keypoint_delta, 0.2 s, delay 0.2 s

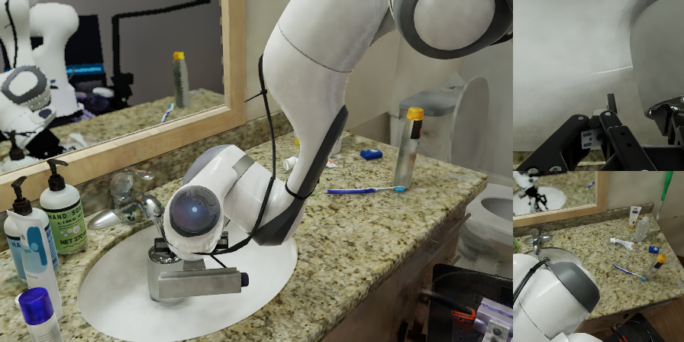R -134 568 762, -15 71 69, -99 -5 -16, 39. Camera 527, 0 45 89, 100 0 0

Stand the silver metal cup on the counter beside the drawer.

R491512507455498492532501504
